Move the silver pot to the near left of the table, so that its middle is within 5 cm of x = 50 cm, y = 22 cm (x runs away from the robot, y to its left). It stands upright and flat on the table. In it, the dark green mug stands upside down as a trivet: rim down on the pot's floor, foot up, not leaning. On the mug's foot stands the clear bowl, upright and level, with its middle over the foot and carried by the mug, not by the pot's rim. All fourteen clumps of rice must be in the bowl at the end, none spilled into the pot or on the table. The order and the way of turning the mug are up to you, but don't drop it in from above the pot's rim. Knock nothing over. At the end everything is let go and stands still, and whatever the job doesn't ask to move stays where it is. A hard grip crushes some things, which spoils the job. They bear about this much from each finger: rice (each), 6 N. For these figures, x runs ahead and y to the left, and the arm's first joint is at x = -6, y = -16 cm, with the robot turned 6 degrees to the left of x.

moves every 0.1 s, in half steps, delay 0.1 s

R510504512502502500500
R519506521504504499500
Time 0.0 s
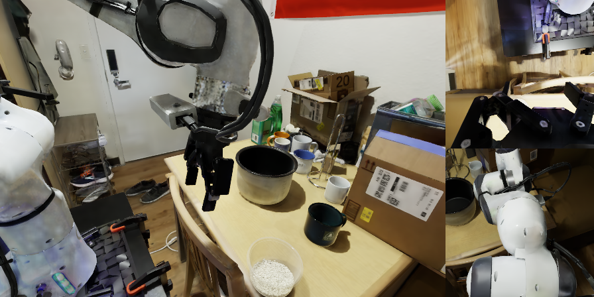C528 R491576332483596480454510588089e393473320

R547514553508508497494
R569520580511512495494
R594526608515516496490
R608530620514518498500
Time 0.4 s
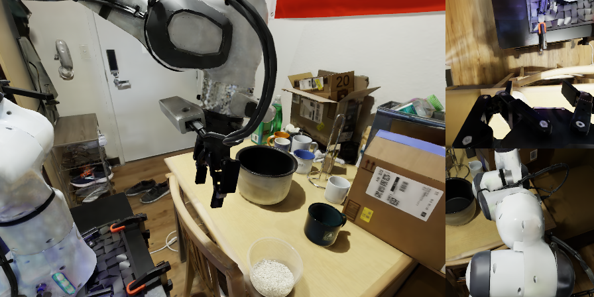C528 R500579343486598488459506591081e401472324

R617534628514520498491
R623536628514520498495
R625536629516520498490
R626536627516520498495
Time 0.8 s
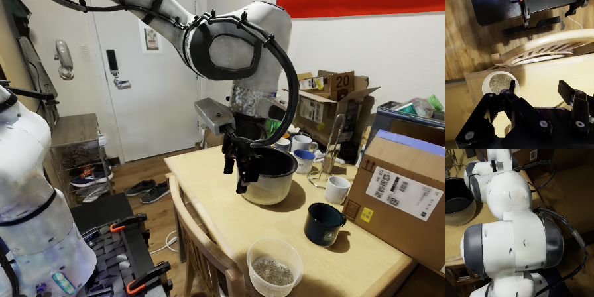C528 R514583359489599497467499594073e415471330

R626536627516522498491
R626536627516522498495
R625536629517520496490
R625536631517520496494
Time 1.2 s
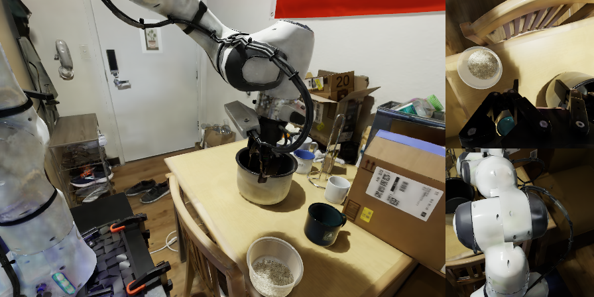C528 R532589380492599509477490597060e433475341

R621534628515520496491
R618532624515520496495
R604528608512516498493
R592524592512514498500
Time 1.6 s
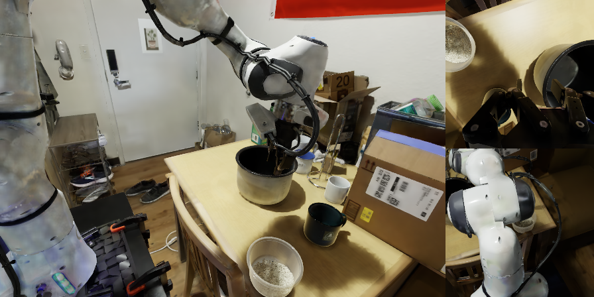C528 R547594396496599516485483597052e445481349

R571516569510512499500
R554510550508510499500
R536502533504506501500
R523498521
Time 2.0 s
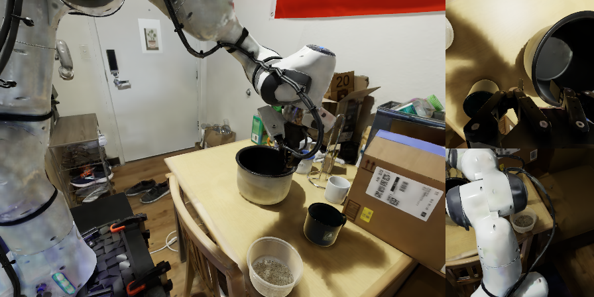C528 R554596402498598519488480597051e451485353

R514496516
R509496511
R507496511
R503496508
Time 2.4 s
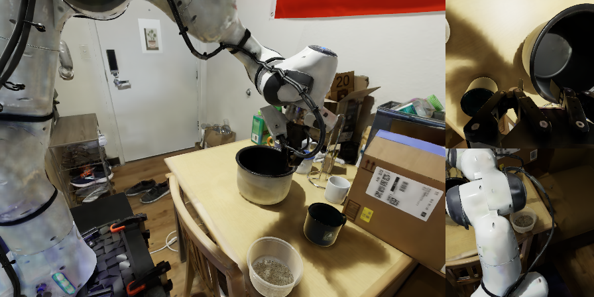C528 R555596403498598520488480597051e452486353

R501498506
hold
hold
hold
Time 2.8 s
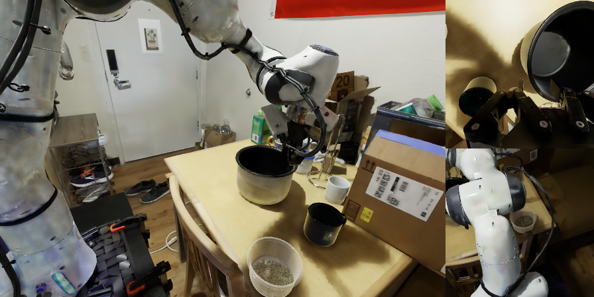C528 R555596404498598520489480597051e452486354

hold
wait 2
R490512499
R484524500
R470548500
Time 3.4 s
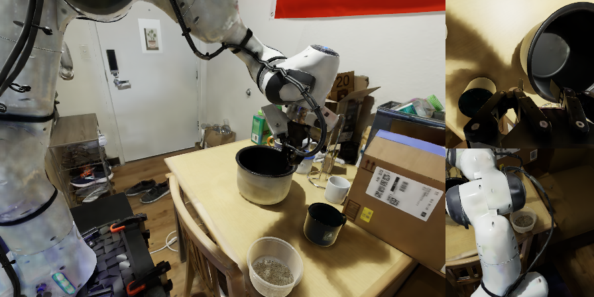C528 R554597404496598520489480597051e453487354

R459568502
R467580507
R477582509501500494500
R486580510501498494500
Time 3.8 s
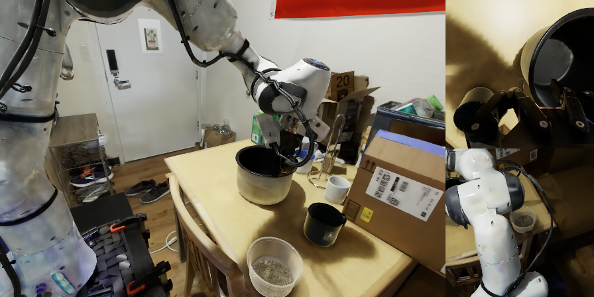C528 R550607405495598520491480597051e454488355

R494578511501498494500
R497568510501498494500
R499560508501496492500
R501544506503496492500
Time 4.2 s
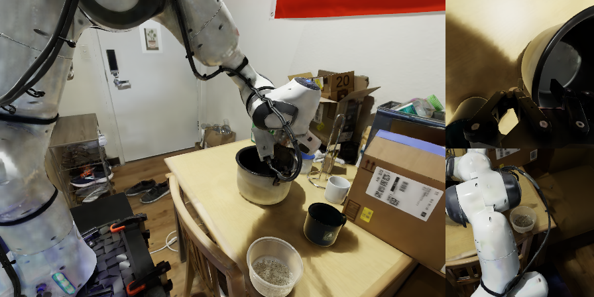C528 R549618408495598520491480598051e457491358

R501532504503496492500
R500518500503496494500
R500508498501496494500
R502502498501496494500
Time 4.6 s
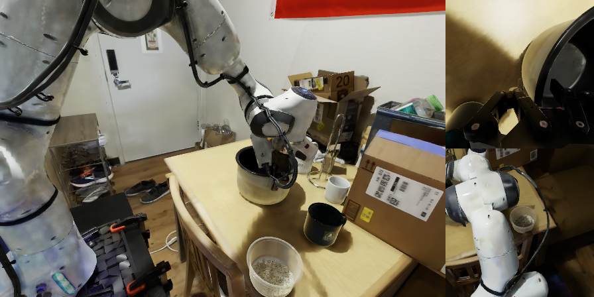C528 R549621408495598520491480598051e458493359

R502500498501496494500
R502500498501496494460
R502500498501496494460
R501500496501498494460
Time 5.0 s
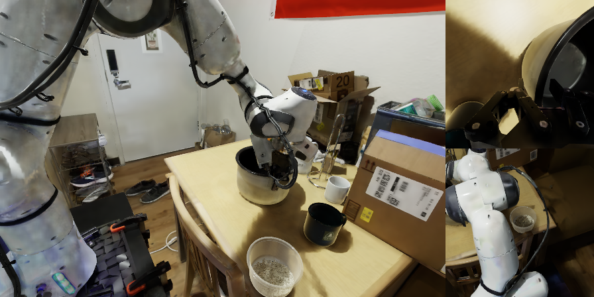C528 R550621408497598520490480597034e458493359

R497502495501498496461
R495500495500498498471
R494498497500500500481
R495490495500502500487
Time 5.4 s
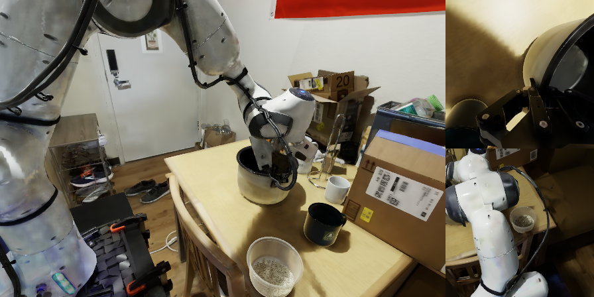C528 R550622408498598520488480597013e458493359

R495490495500502500488
R495490495500502500488
R495490495
R495490495
R495490495
R495490495
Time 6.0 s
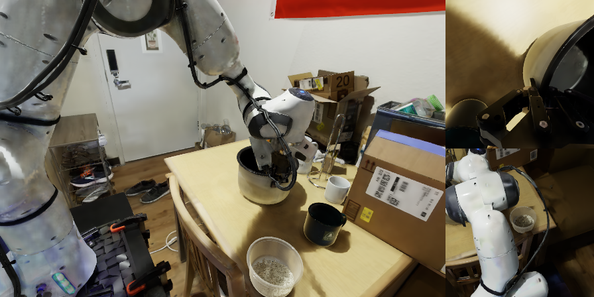C528 R549622408498598520488480597013e458493359

R496480497
R498468498
R502450500
R504434503
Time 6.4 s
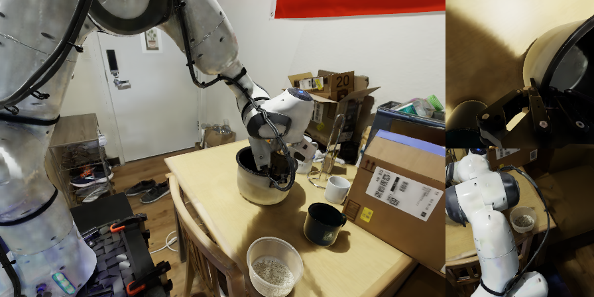C528 R549621407498598520489480597013e457492358

R504432503
R500438502
R498454500
R498468500
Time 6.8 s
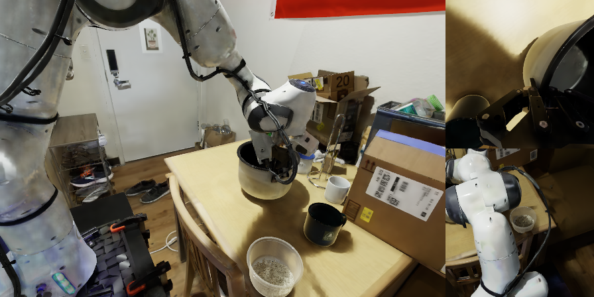C528 R549615408499598521489479597013e455490357

R498476498
R500480500
R502480500
R502478500
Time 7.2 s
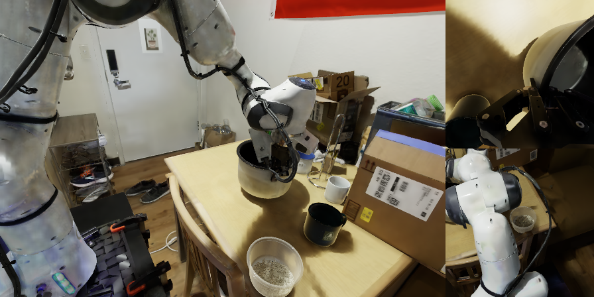C528 R548614407499598521489479597013e454489357

R504480503
R506482503
R505490505
R506498503
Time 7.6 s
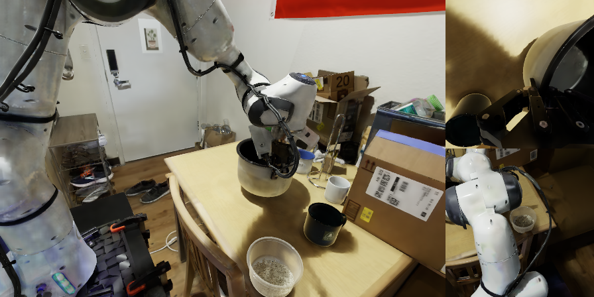C528 R548611407498598520489480597013e454488356

R504504503
R504506501
R504506501
R504506501
R504506503
R504506503
R504506503
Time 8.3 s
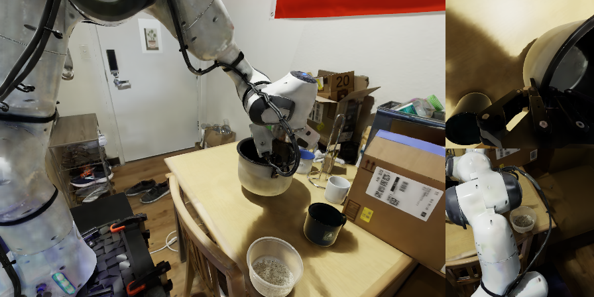C528 R548611407498598520489480597013e454488356

R504504503
hold
hold
hold
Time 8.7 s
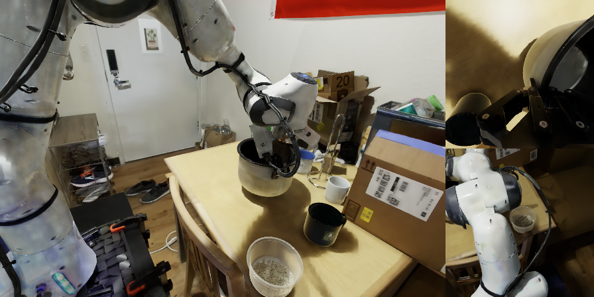C528 R549612408498598520489480597013e454489357

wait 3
R484500510
R471500522
R437498548
R408498568
R384496581
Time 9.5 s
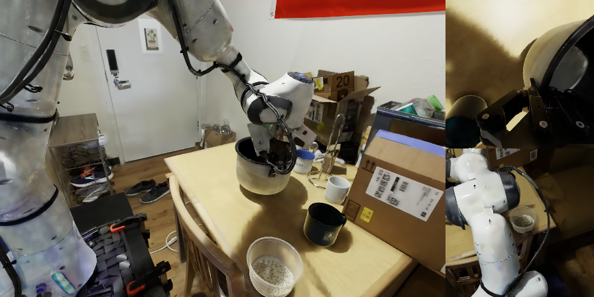C528 R544613414497598520489480597013e452488359

R371492583
R370488579
R371486573
R373486569
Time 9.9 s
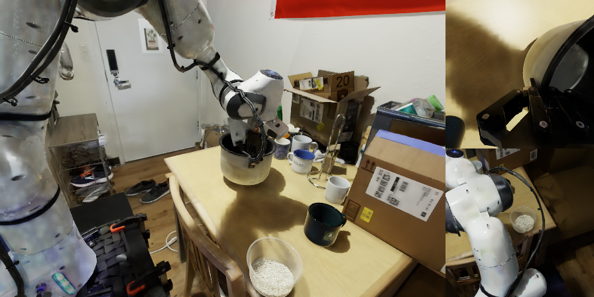C528 R526613429496598519489480597013e446486362

R375486567
R377486570
R379486570
R381488570
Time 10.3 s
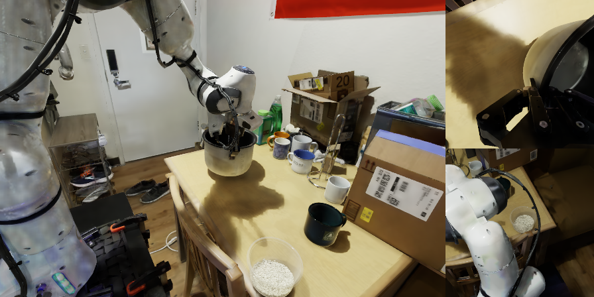C528 R506613445496598519489481597013e439483364

R383488570
R399500560
R414512549
R448524525
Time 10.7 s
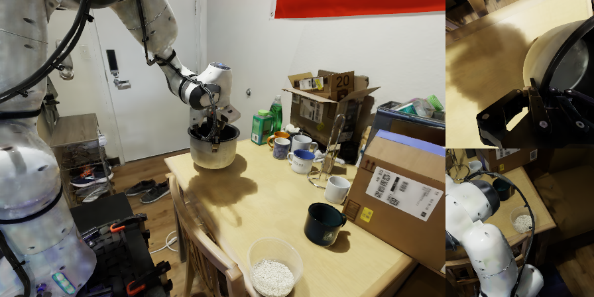C528 R491613455496598519489481597013e435483367

R477534505
R499536494
R507534491
R507526495
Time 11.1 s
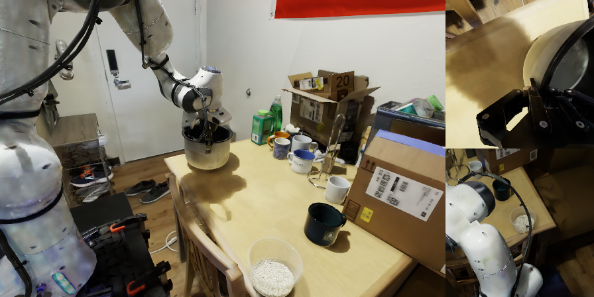C528 R488618456496598518489481598013e435484369

R505518495
R505508497
R505502497
R504498499
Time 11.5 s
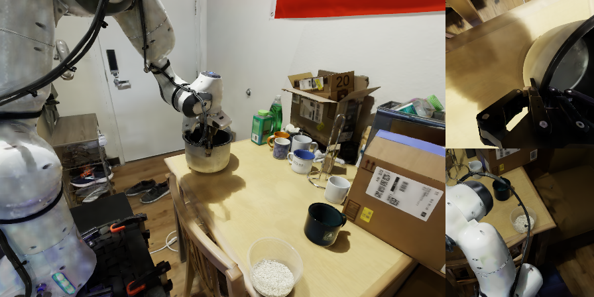C528 R488621456497598518489482598013e436485370

R504498499
R504498499
R504498499
R501498496
R499500494
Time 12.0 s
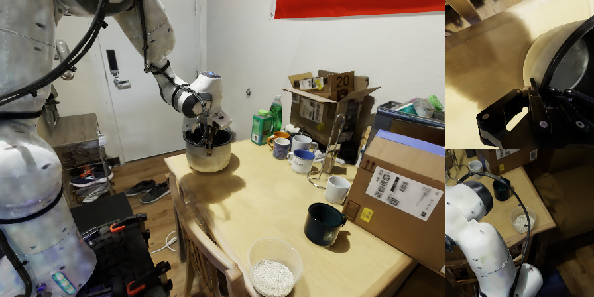C528 R489621457498598519489481598013e436485370

R497498495
R496496497
R496494497
R498494498
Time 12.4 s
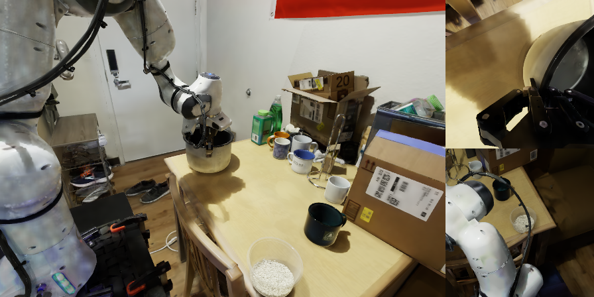C528 R489621456498598520490480597013e436485370

R498494498
R498494498
R498496498
hold
